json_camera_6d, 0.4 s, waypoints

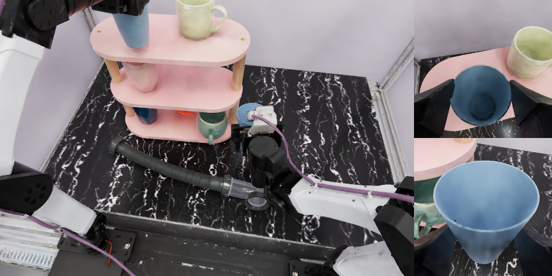R 126 -20 746, -2 -73 69, 100 -7 -4, 75. L -161 -293 530, 31 -64 71, 95 26 -18, 75. Camera 767, 0 -56 -83
{"right": {"position": [0.126, -0.020, 0.746], "rotation": [-0.072, -0.683, -0.727, 0.997, -0.065, -0.037], "gripper": 0.075}, "left": {"position": [-0.161, -0.293, 0.530], "rotation": [0.071, -0.725, -0.685, 0.949, 0.261, -0.177], "gripper": 0.075}}

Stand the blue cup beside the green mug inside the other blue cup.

{"right": {"position": [0.170, -0.031, 0.775], "rotation": [-0.023, -0.630, -0.777, 0.986, -0.142, 0.086], "gripper": 0.062}, "left": {"position": [-0.122, -0.257, 0.479], "rotation": [0.073, -0.699, -0.711, 0.923, 0.318, -0.218], "gripper": 0.060}}
